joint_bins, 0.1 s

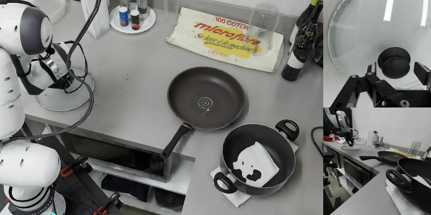R joints 39 23 5 -138 -45 174 49, 345 412 48, 20 16 -96, -63 78 0, 68. Camera 7 -547 1151, 40 43 -81, 73 -68 1

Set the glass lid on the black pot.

128 128 128 128 128 128 128 78
